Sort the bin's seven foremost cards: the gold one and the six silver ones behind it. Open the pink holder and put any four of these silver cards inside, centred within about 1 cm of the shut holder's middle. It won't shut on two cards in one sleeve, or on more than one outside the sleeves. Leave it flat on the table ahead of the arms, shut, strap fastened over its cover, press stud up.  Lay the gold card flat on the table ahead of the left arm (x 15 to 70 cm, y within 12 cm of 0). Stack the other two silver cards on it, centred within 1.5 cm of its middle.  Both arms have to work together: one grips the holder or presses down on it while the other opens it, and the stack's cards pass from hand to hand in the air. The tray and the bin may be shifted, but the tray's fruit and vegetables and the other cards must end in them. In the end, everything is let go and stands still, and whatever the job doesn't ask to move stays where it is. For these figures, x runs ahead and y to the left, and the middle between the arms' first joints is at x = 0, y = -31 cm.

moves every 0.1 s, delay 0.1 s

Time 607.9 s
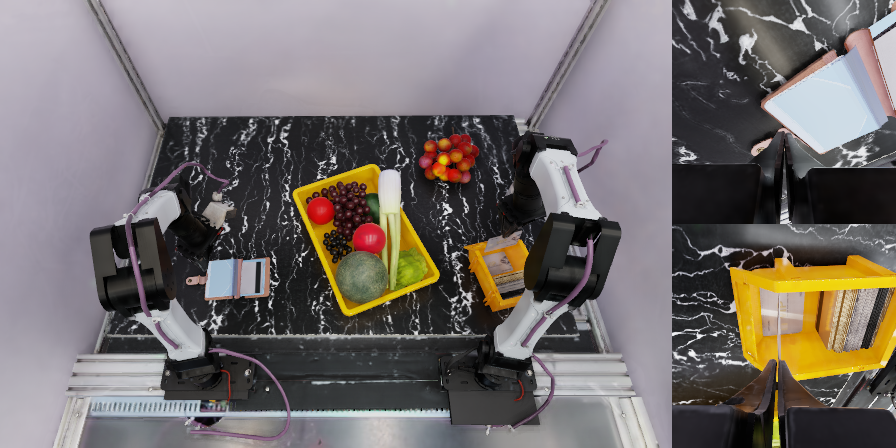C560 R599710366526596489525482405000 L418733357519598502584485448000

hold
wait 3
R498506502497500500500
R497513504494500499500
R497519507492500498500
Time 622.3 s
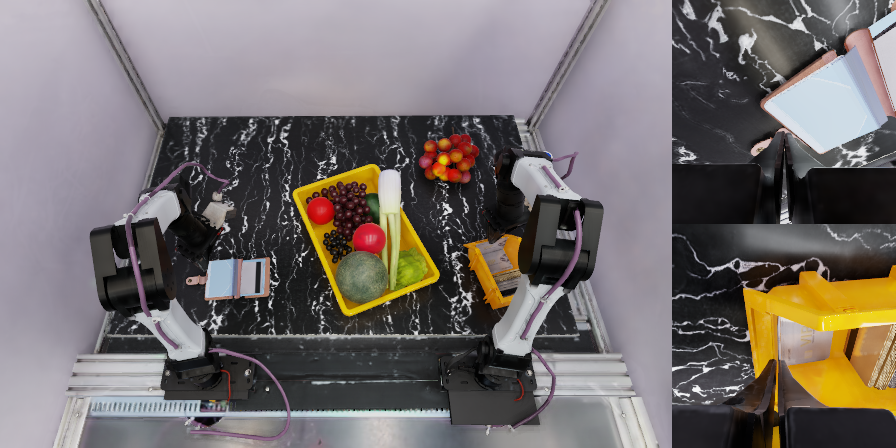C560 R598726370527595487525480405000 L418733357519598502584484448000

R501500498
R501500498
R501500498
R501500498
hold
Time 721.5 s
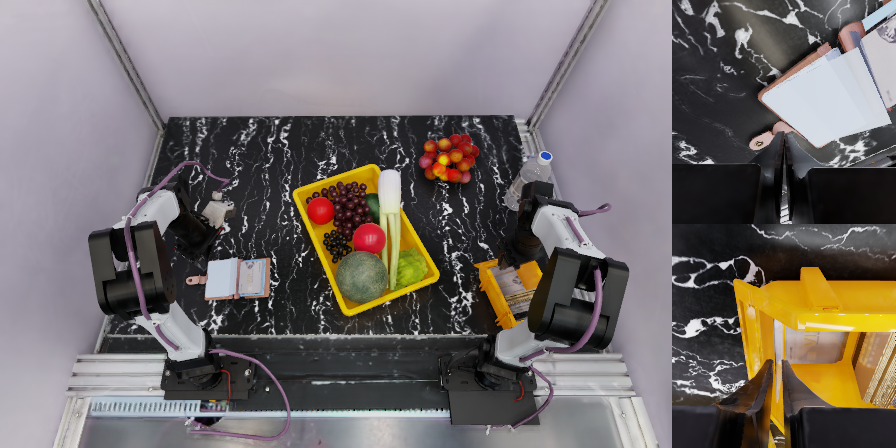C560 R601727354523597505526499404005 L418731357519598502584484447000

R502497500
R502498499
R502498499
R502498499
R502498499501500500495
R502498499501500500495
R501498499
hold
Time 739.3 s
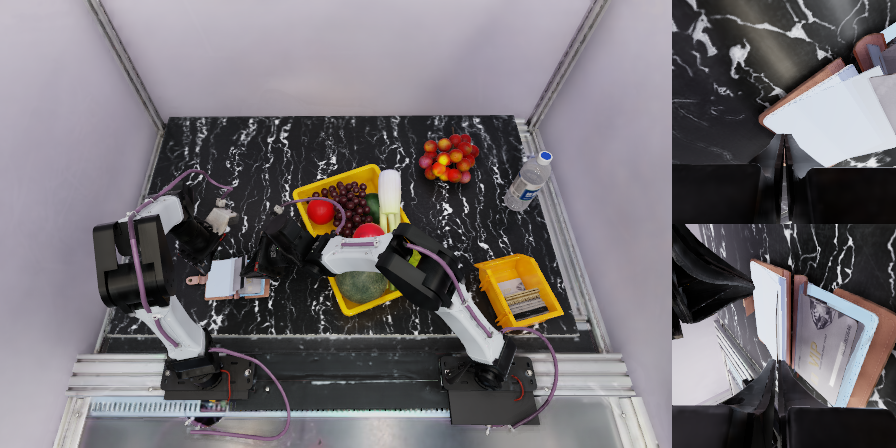C560 R441729352420556519558581504001 L418738356520598501582484446000

hold
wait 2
R497501500
R495502500500500502500
R493503500
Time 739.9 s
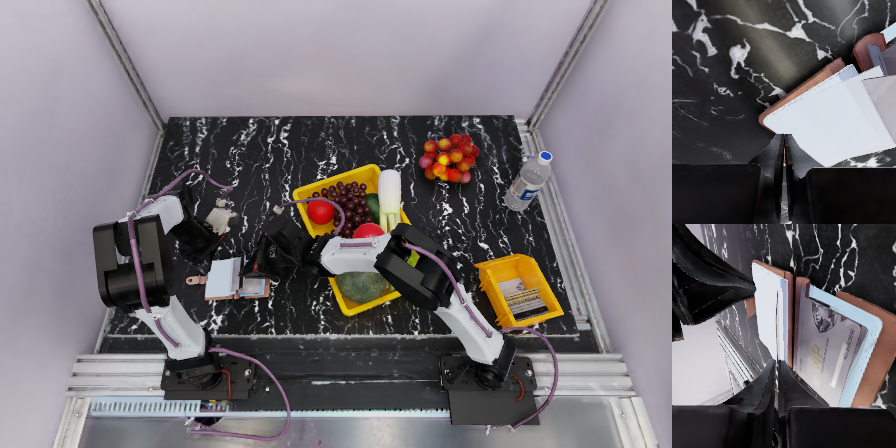C560 R441729352419556519557582504001 L418738356520598501582484446000

R492503499
R492503499500500502500
R493503499
R496502500
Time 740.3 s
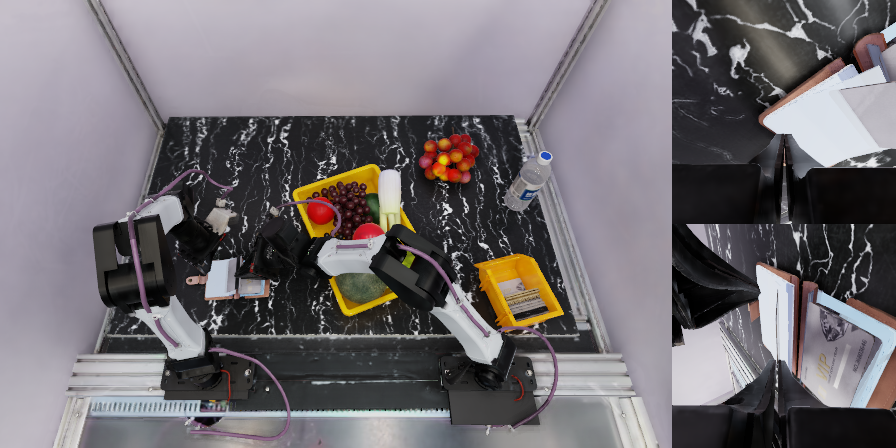C560 R438729351418554519555583504001 L418738356520598501582484446000

R498502500
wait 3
R505497501
R509492501500500498500
R514489501500500496500
R519486502501500495500
R524485500501500493500
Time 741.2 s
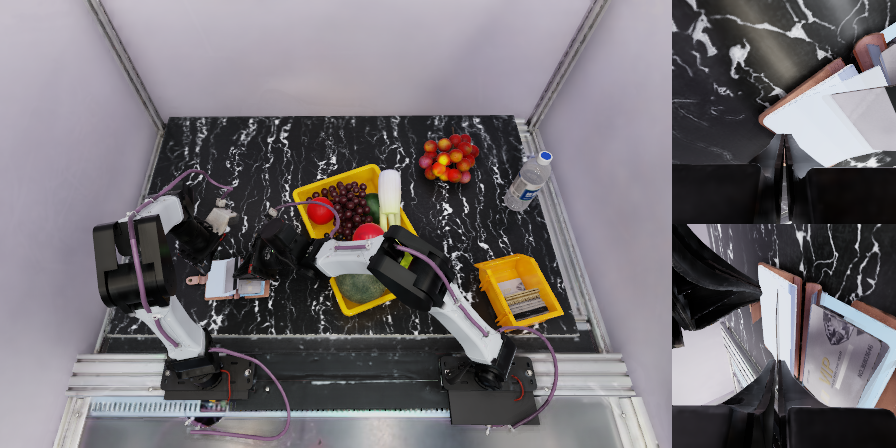C560 R437730351417553518555584504001 L418738356520598501582484445000

R527484500501500493500
R524485501501500495500
R519487503501500496500
R516492504501500497500
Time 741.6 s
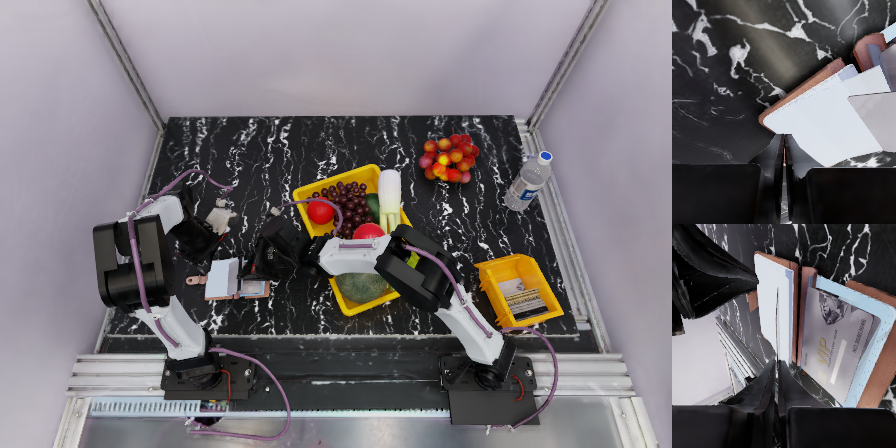C560 R440728350419557518558581504001 L418738356520598501582484445000

R515495504501500497500
R513496504
R513497504
R513499505
R513500505
R512501505
R512503505
R512502505
R512502504
R512502505
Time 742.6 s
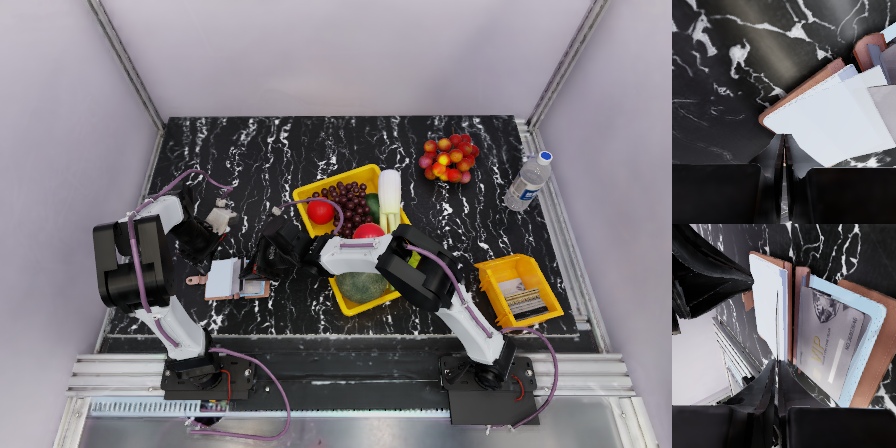C560 R441728350420558517559580504001 L418738356520598501582484445000

R511501505
R511501505
R511501505
R511501504
R510500503
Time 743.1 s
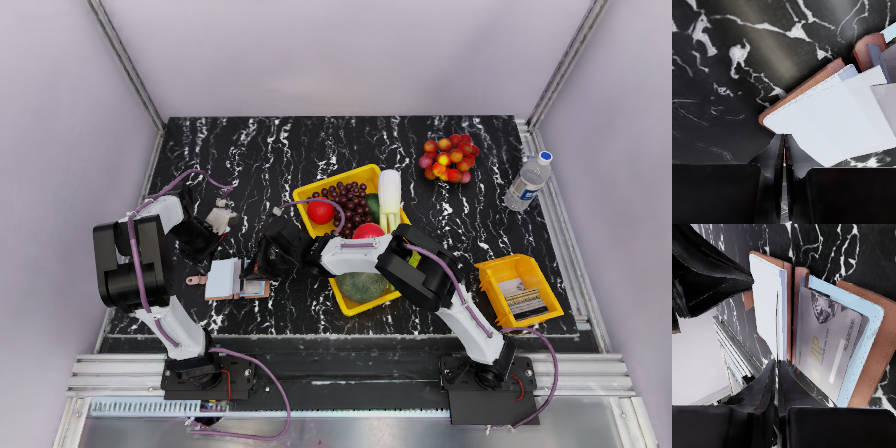C560 R442729350419557517558581505001 L418738356520598501582484445000

R508501502
R505501500
R503502499
R502502498
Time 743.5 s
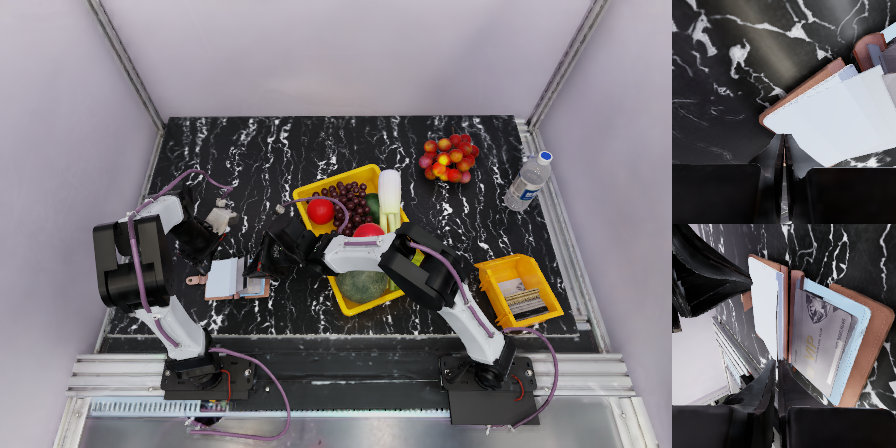C560 R443728351420557518559581506001 L418738356520598501582484445000

R502502499
R501503499
R500502499
hold
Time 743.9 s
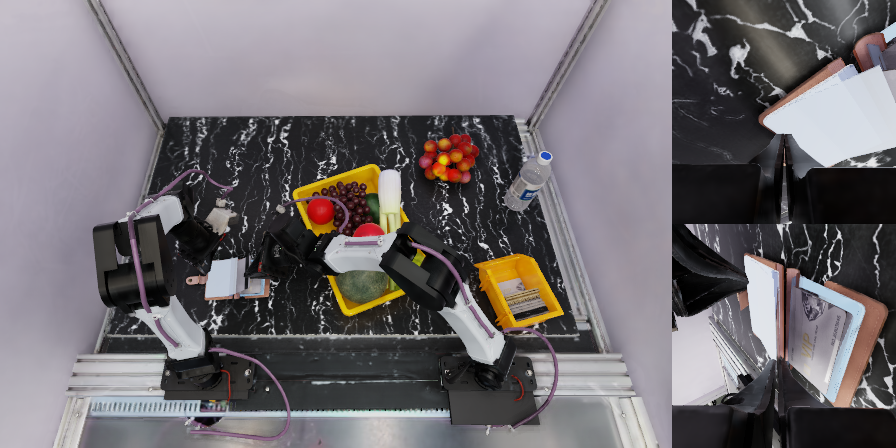C560 R444728351421558518560580506001 L418738356520598501582484445000

hold
R499502499
R499504499
R499504499
R499504500
R499504499
R499504499
R499504499
R499504499
R499504499
R499504499
R499503500
R499503500
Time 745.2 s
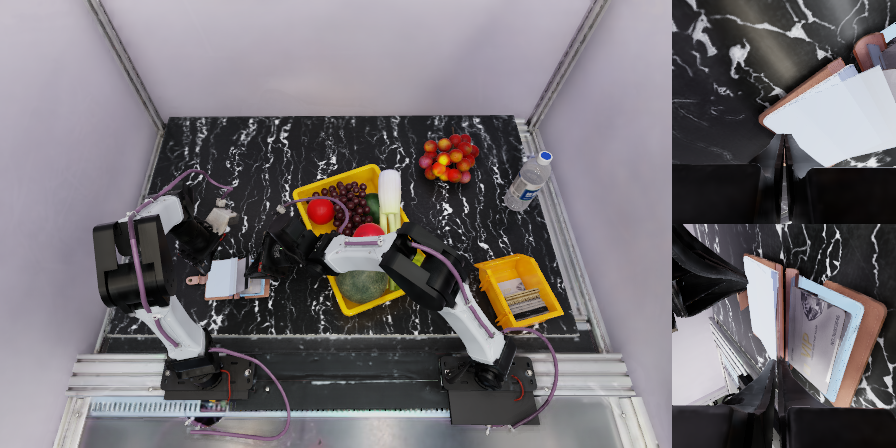C560 R444728351421558518560580505001 L418738356520598501582484445000

R499503500
R499503500
R500503501
R500503501
R500503501
R499502501
R500503501
R499502500
R498502500
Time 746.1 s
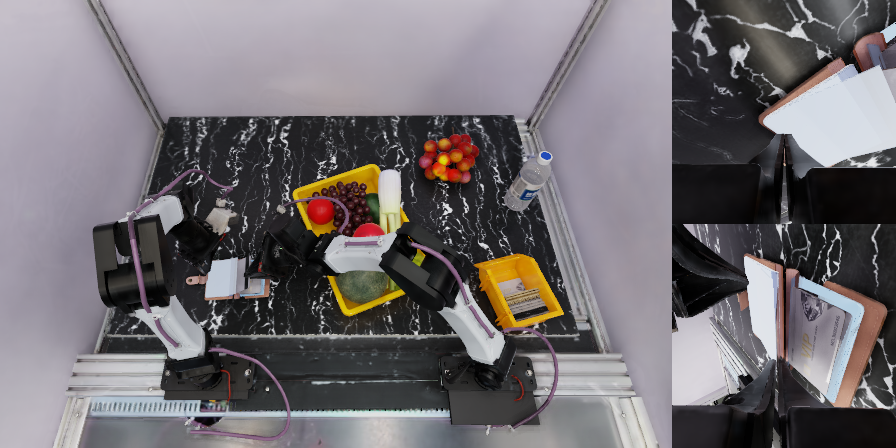C560 R444728351421558518560580505001 L418738356520598501582484445000

R496502500
R495502500
R494502501
R493501500
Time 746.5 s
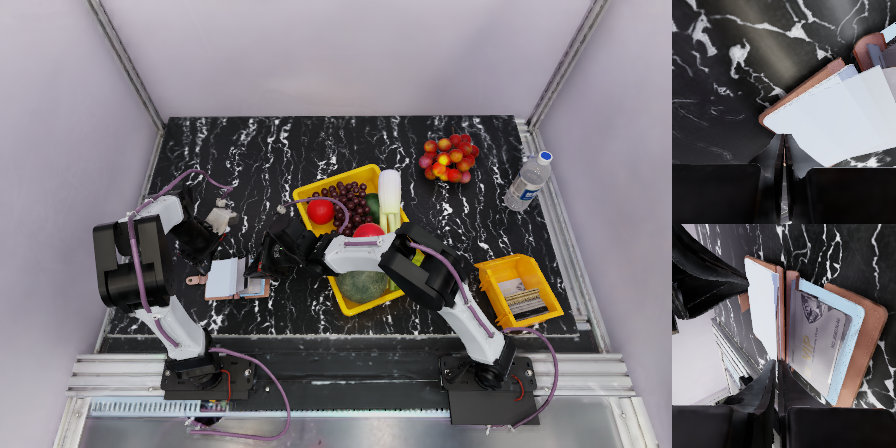C560 R444729351420557518559581504001 L418738356520598501582484445000

R492501500
R493501499
R495501499
R497501499
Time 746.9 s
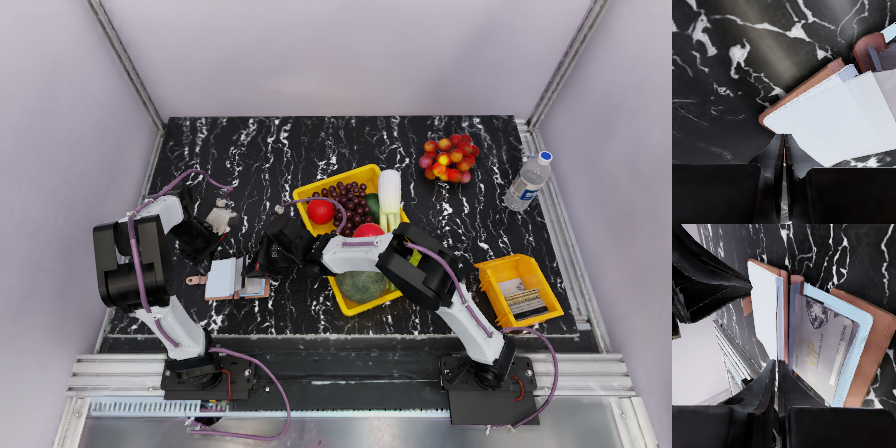C560 R442729352420557519558581504001 L418738356520598501582484445000

hold
hold
hold
hold
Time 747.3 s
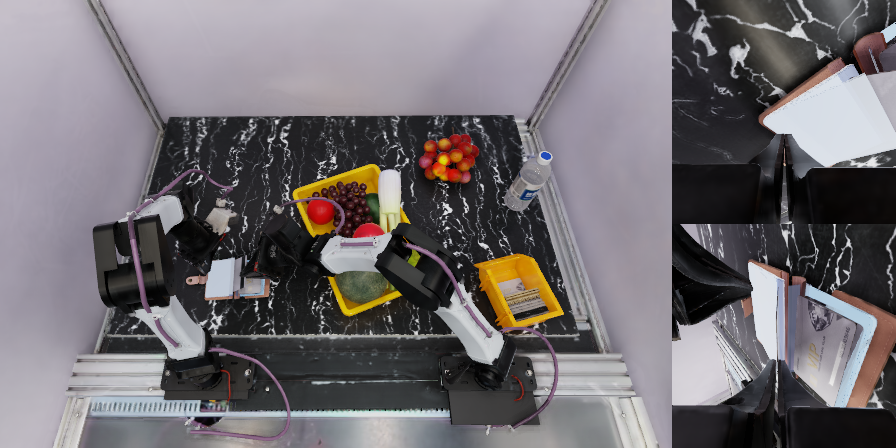C560 R441729352420557519559581504001 L418738356520598501582484445000

hold
hold
hold
hold
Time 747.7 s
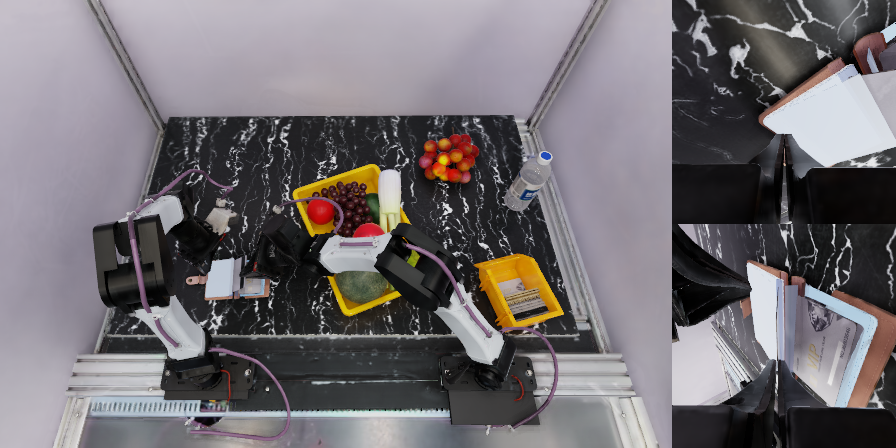C560 R441729352421558519560580504001 L418738356520598501582484445000

R500498500
R497493500500500503500
R497493500500500503500
R497493500500500503500
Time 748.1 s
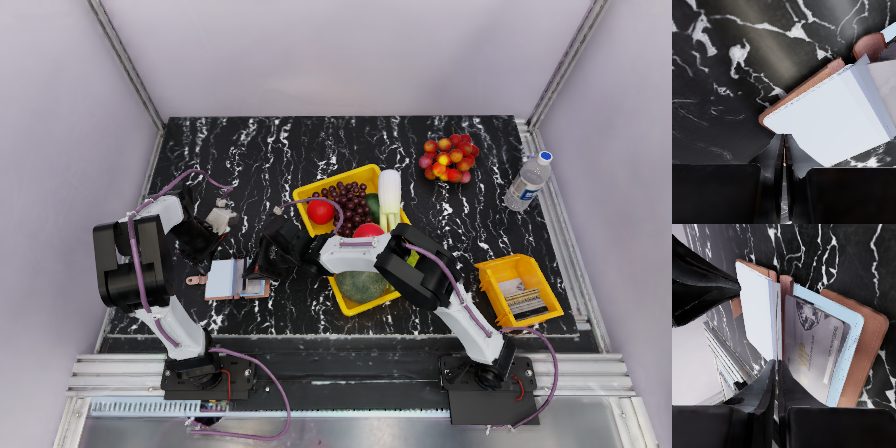C560 R442731351422560519562578504001 L418738356520598501582484445000

R499494500500500503500
R500496500500500503500
R501498500500500503500
R502499500
R504497500
R507495499
R509494499
R511492499
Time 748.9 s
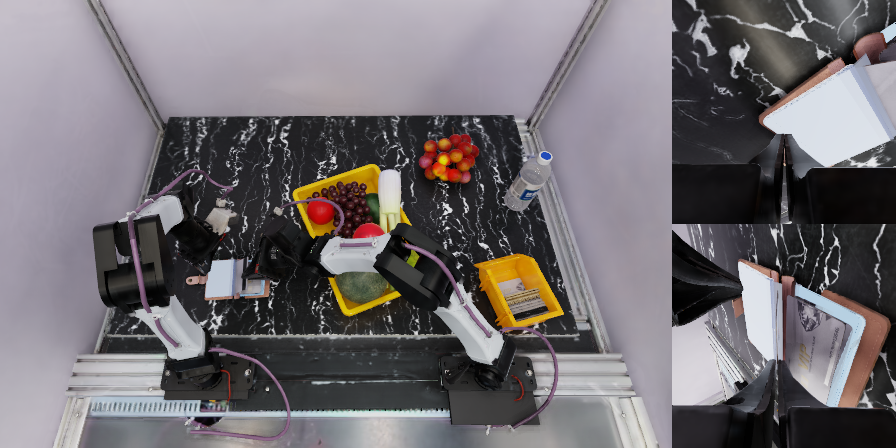C560 R442731351421559519560580505001 L418738356520598501582484445000

R513490499
R515489500
R513488500
R511488501
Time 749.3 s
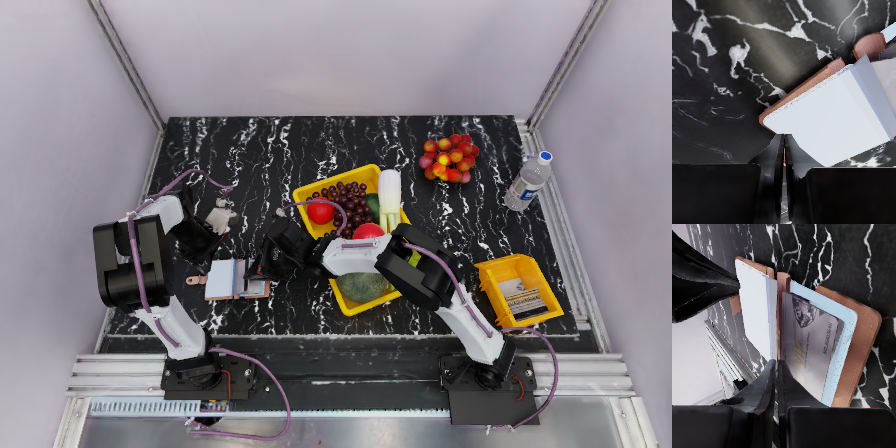C560 R444731351421558519560580505001 L418738356520598501582484445000

R508485501500500501500
R506482501500500503500
R503482501500500503500
R499482500500500503500
R495482501500500504500
R491483500500500504500
R491482501500500504500
R492482501500500504500
R493483502500500505500
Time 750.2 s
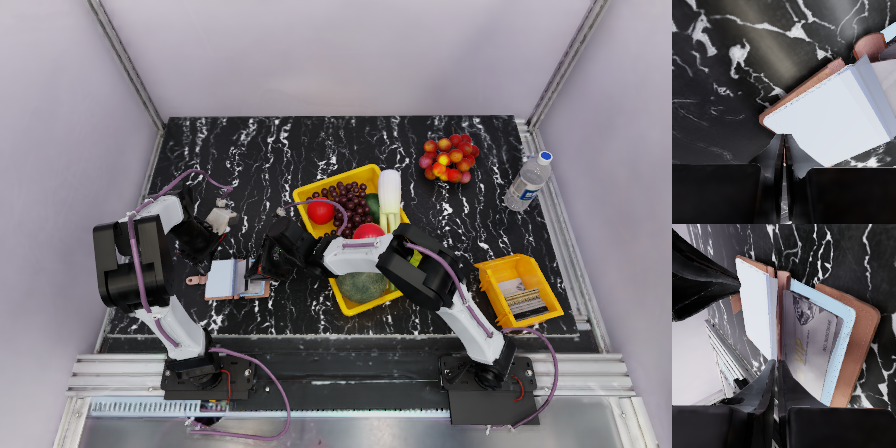C560 R444731351421559519560580505001 L418738356520598501582484445000

R494485502500500504500
R494485502500500504500
R494486502500500504500
R495486502500500504500
R496488501499500504500
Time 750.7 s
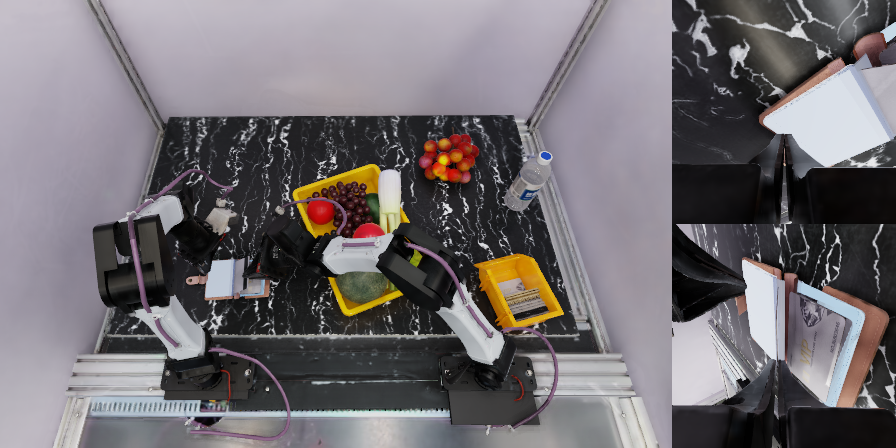C560 R443729351421558519560580505001 L418738356520598501582484445000

R497490500499500503500
R497491499
R497492500
R498493500
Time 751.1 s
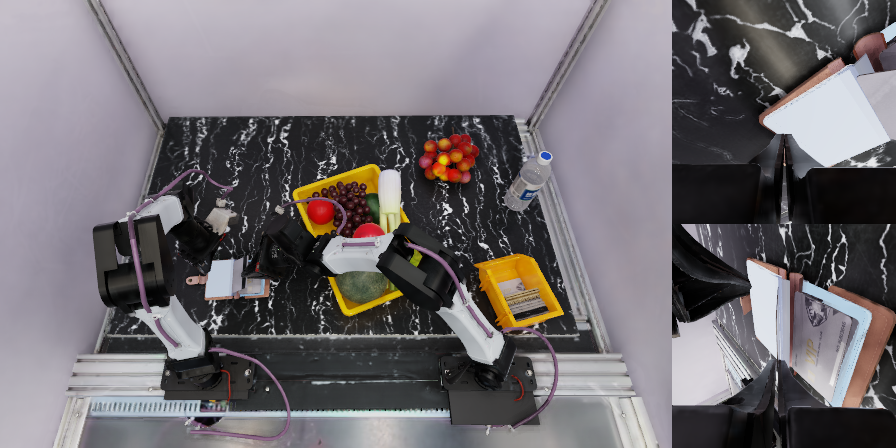C560 R442729351420557519559581504001 L418738356520598501582484445000

R498493500
R499494500
R499494501
R499495501
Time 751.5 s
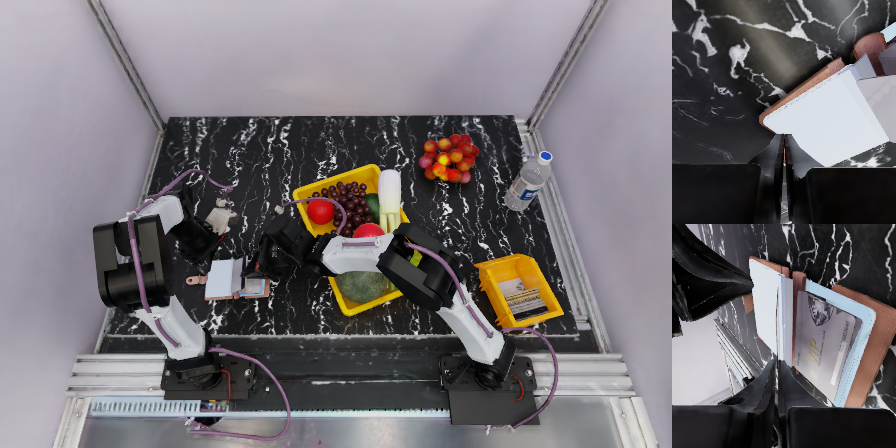C560 R442728351420557518558581504001 L418738356520598501582484445000

R499495501
R499496500
R500496501
R500497500
R500497501
R500497500
R500498500
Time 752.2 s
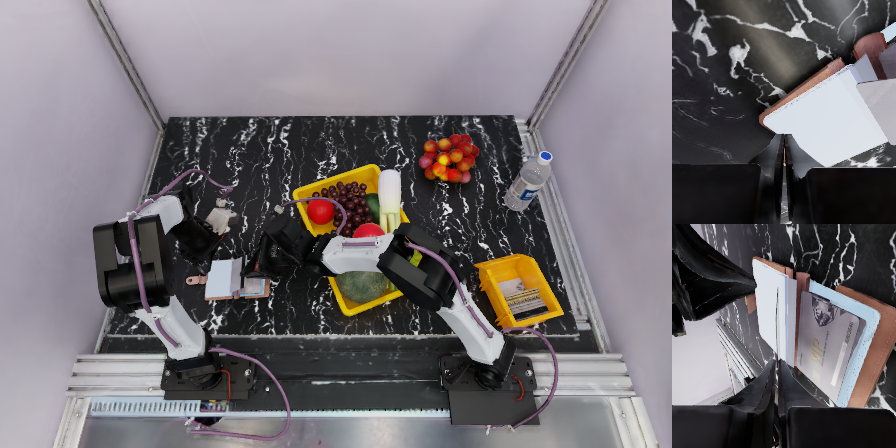C560 R442728351419556518558582504001 L418738356520598501582484445000

hold
hold
hold
hold
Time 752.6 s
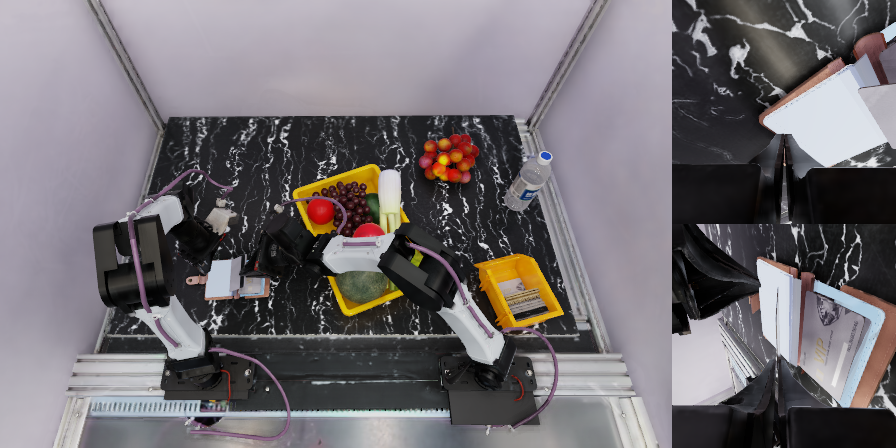C560 R442727351419556519557582504001 L418738356520598501582484445000

hold
R500504500
R500508499
R500508499
R501508500
R502509500
R502510499
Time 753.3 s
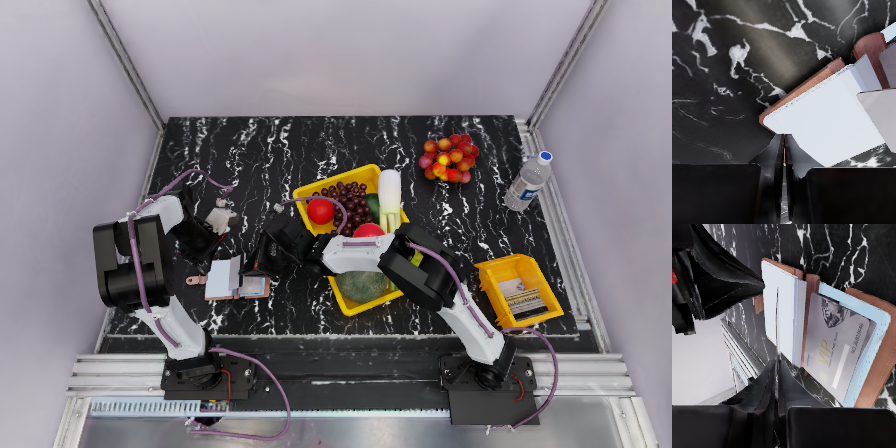C560 R441726352418554519556583505001 L418738356520598501582484445000

R502513499
R502514499
R502516499
R503519499
R503521499
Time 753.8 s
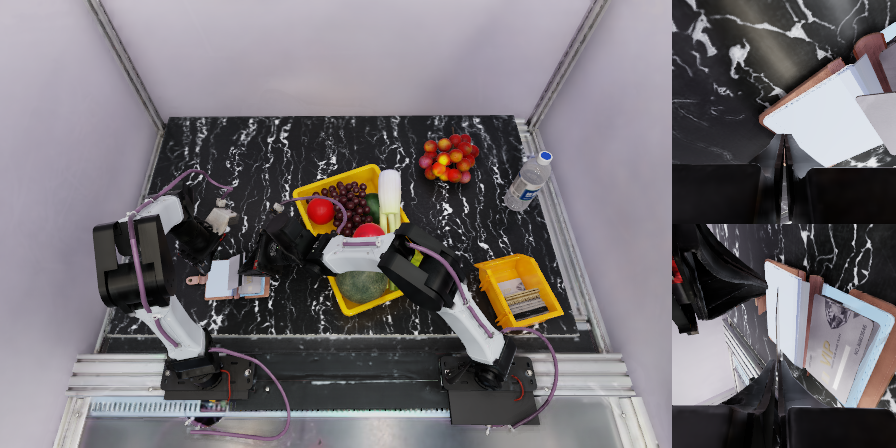C560 R441725352418553519555583505001 L418738356520598501582484445000

R504524499499500497500
R504526498499500496500
R505527498498500496500
R506528497498500495500
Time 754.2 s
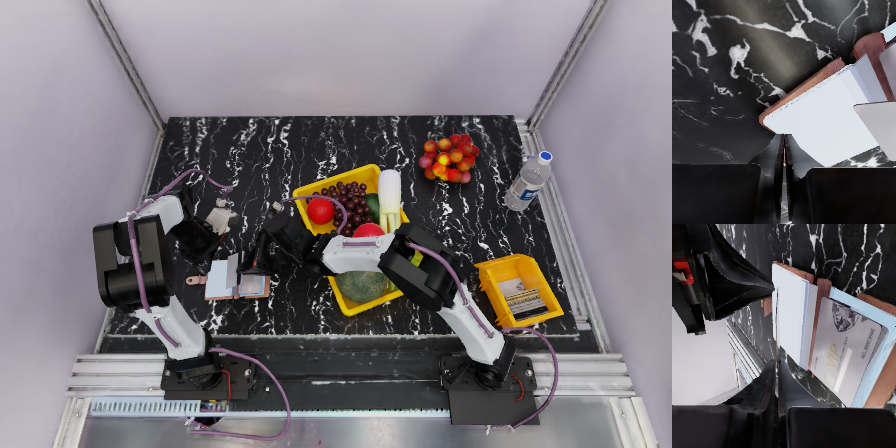C560 R440724352417552520554584506001 L418738356520598501582484445000

R506529497498500495500
R506529497497500494500
R507529497497500494500
R507529497497500494500
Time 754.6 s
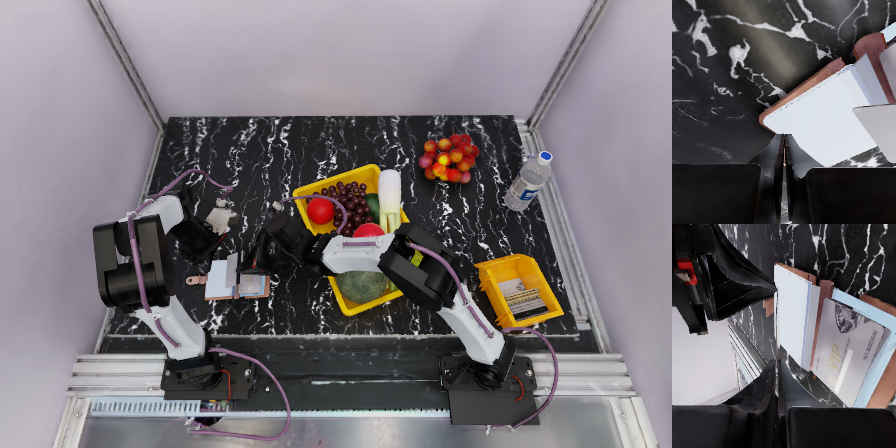C560 R440724352417551520553584506001 L418738356520598501582484445000

R506526497498500495500
R505518497499500496500
R503507499
hold
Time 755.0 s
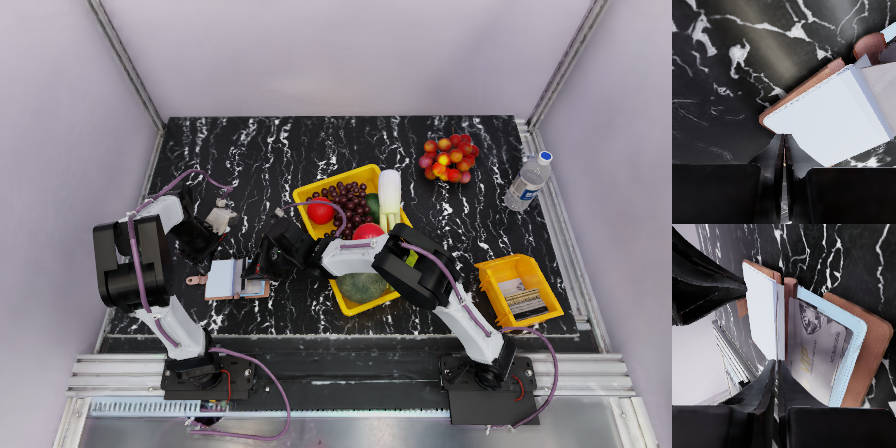C560 R442731351419555519557582504001 L418738356520598501582484445000

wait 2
R501501499
R501502499
R501503499
R501504499
R501504499
R501504499
R501504499
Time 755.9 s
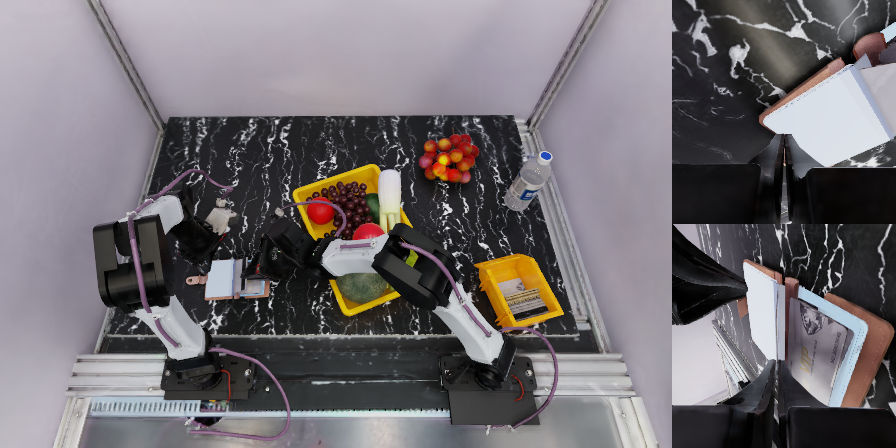C560 R442731351419555519557582505001 L418738356520598501582484445000

R501504499
R501504499
R501504499
R501504499
R501504499
R501504499
R501504499
R501504499
R501504500
R501504500
R501503500
R500502499
R499500499
R497499499
R495499499
R492499499
R490499499
R488499499
R488499499
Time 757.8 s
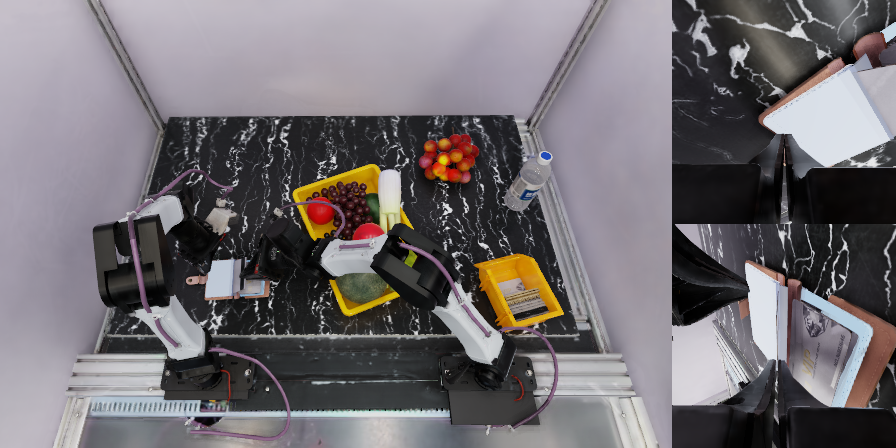C560 R441731351418554519556583506001 L418738356520598501582484445000

R491499499
R493499499
R496499499
R496498499
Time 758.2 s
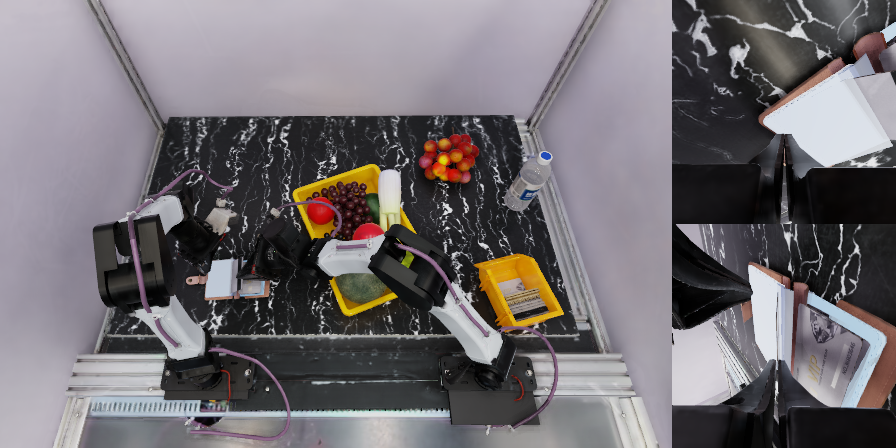C560 R439731351418554518556583506001 L418738356520598501582484445000

R496498499
R496498499
R496499499
R497499499
hold
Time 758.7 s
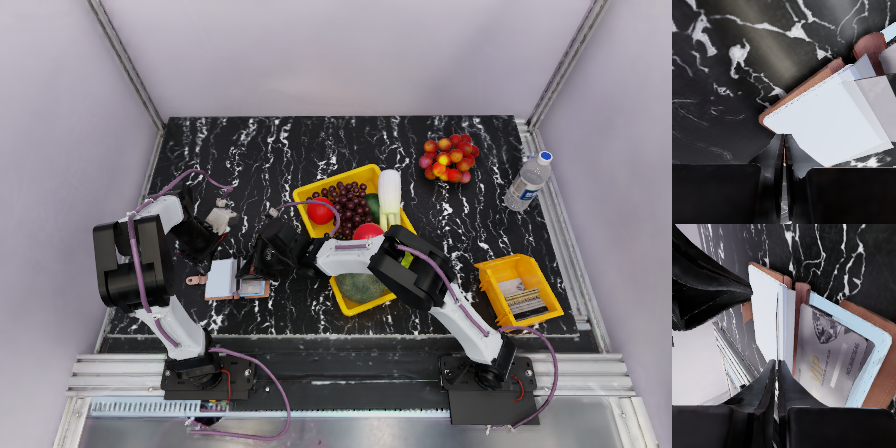C560 R438731351419555519557582505001 L418738356520598501582484445000

hold
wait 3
R496499500499500501500
R492499500
R488499500499500502500
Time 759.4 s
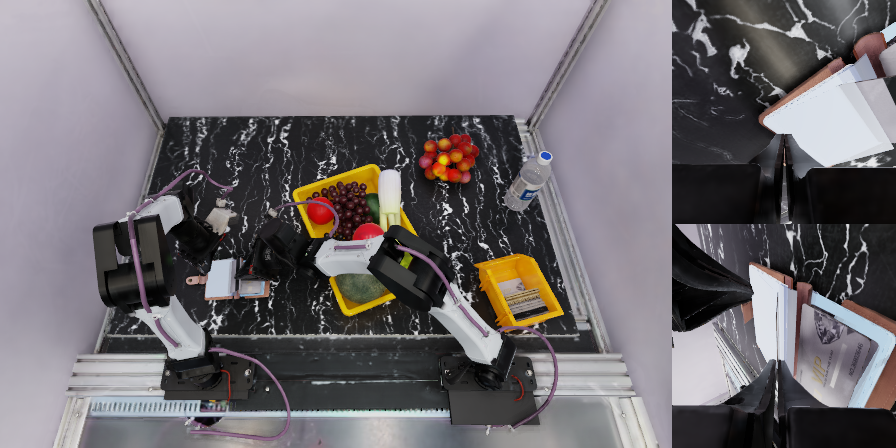C560 R438731351419556519557582505001 L418738356520598501582484445000

R487499499
R487499499500500503500
R488499499
R488499499
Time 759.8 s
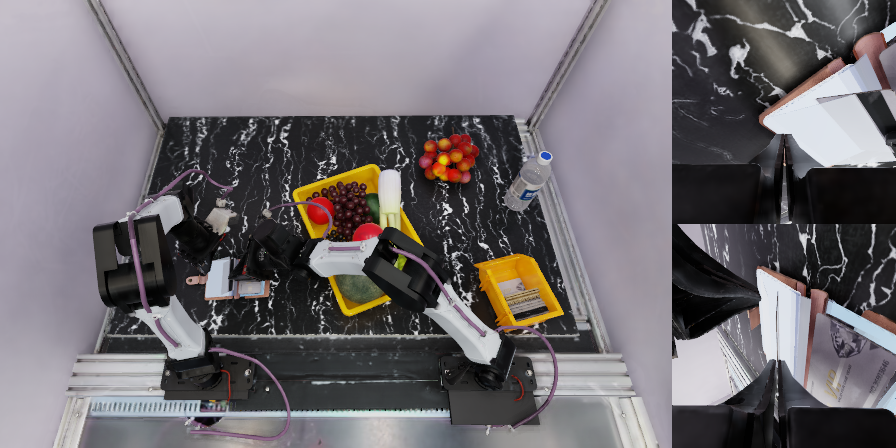C560 R434731351418555519556583505001 L418738356520598501582484445000

R487499499500500503500
R491499500
R494498500
R495499500
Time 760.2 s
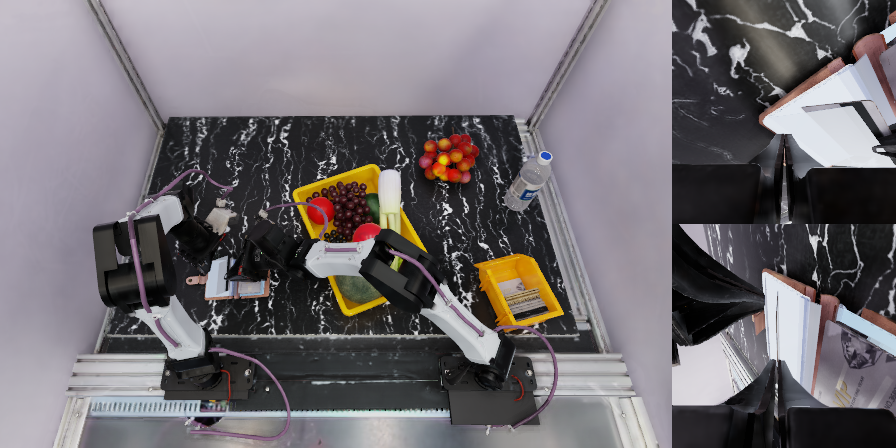C560 R431731351418554519556583504000 L418738356520598501582484445000

R495499500
R495499500
R495499500
R495499500
R495498500
R495499500
R495499500
R495499500
R495499500
R495498500
R495499500500500503515
R495499500500500503515
R495498500500500503513
